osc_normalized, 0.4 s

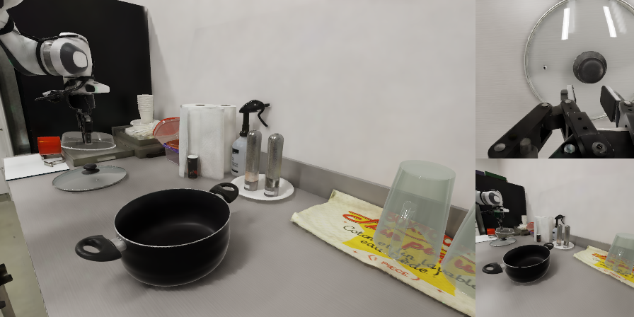R 496 403 153, -3 -2 -100, 7 100 -2, 30. Camera 257 -588 387, 67 67 -31, 71 -70 4

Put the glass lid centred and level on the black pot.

[0.004, 0.071, -0.094, 0.022, -0.014, 0.004, -1.00]
